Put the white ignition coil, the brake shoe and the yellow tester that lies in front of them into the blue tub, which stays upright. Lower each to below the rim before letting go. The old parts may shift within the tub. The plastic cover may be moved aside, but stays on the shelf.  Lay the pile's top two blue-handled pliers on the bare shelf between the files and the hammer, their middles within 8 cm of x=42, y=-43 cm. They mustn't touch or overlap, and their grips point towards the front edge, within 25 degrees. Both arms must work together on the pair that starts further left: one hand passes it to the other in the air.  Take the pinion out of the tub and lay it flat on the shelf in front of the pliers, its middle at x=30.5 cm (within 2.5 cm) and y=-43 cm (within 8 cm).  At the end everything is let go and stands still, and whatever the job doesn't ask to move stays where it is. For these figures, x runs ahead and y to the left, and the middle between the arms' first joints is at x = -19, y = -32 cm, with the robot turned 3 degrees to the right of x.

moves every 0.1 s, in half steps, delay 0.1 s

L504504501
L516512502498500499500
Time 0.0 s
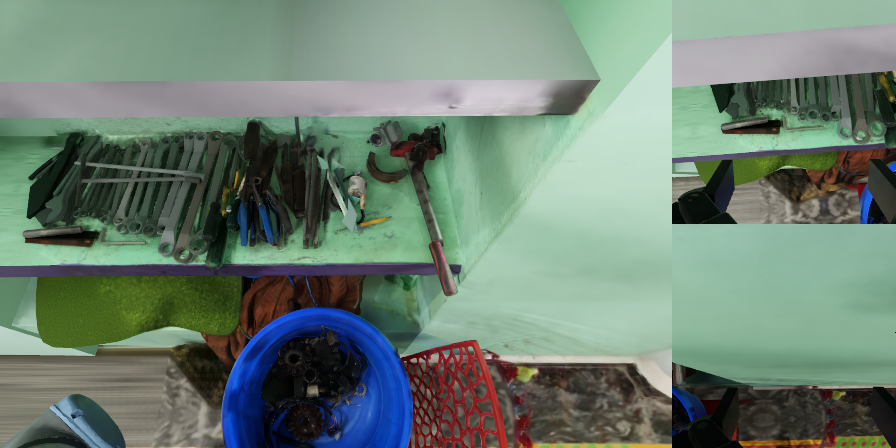C561 R634586299500587549600501498088 L369584311501586550600503494088

L534526505494500500500
L552538506492500500500
L569550506491498502500
L584558503491498502500
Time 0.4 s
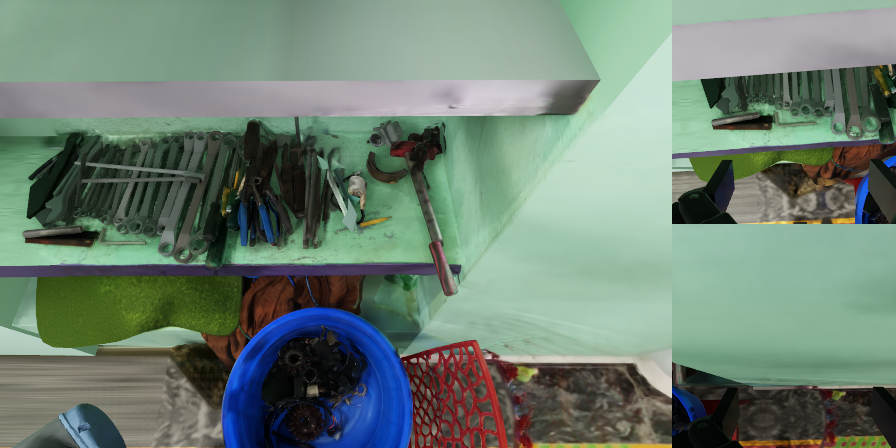C561 R634586299500587549600501498088 L376588312501588547600503494088

L597564501493496504500
L607566495495496505500
L615568487498496506500
L622566478501496504500
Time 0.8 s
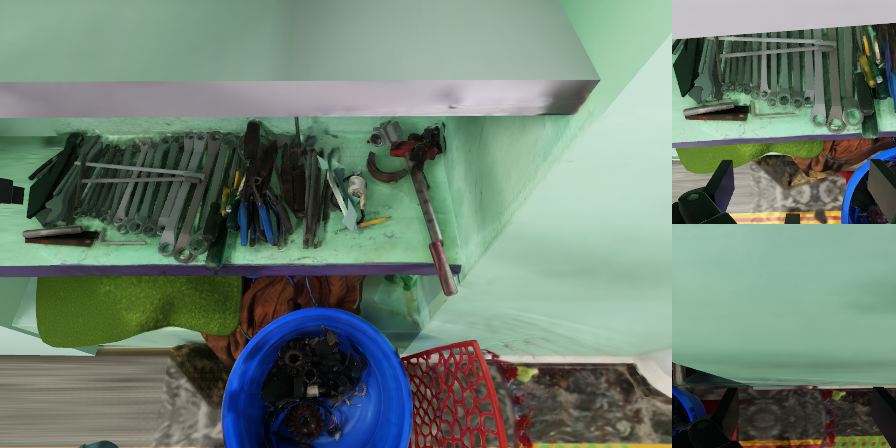C561 R634586299500587549600501498088 L393600311497590544600505496088

L622564470505496505500
L619556463509496504500
L613552455512496503500
L604546451515496500500
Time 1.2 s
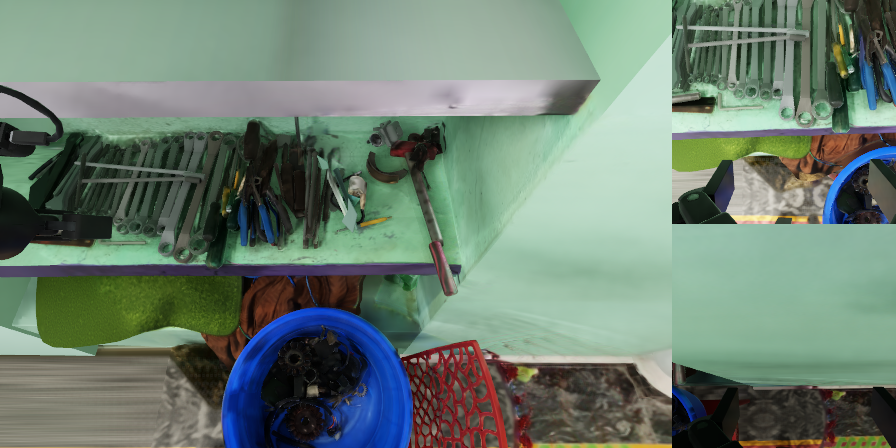C561 R634586299500587549600501498088 L415611306493588547600508499088

L592540448515496500500
L579532451513498497500
L566524455511498497500
L547518465509500496500
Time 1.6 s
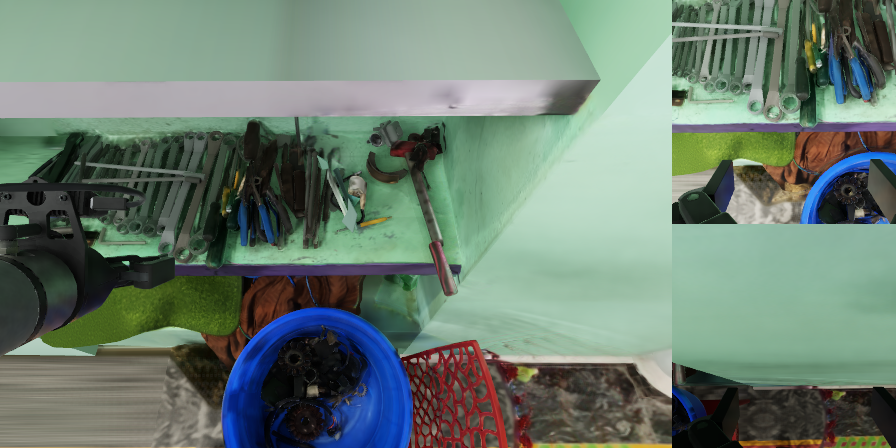C561 R634586299500587549600501498088 L432617297493584555600507502088

L528512479507500498500
L511506490
hold
hold
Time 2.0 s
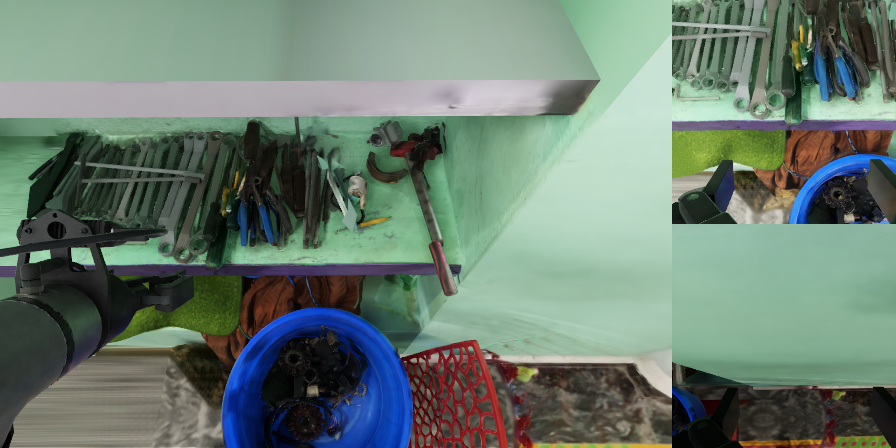C561 R634586299500587549600501498088 L436619293494581558600506502088

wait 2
L507500506
L524500521499496496500
L550498546500490492500
L577500568500484485500
